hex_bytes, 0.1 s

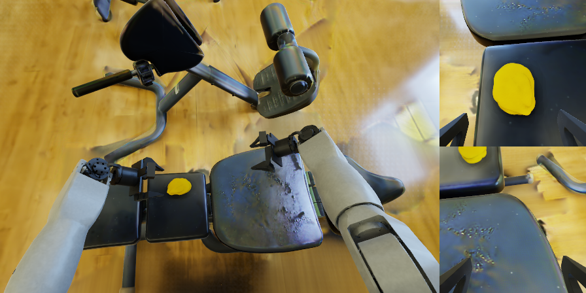R 150 781 356, -76 64 -2, 2 5 100, 84. L -171 781 257, 73 67 8, 6 5 -100, 84. Base. Camera 860, 3 89 45, 100 -4 0

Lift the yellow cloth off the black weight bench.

7EF80A81C8048007F80FA7ED7FB81A800800800130800800800
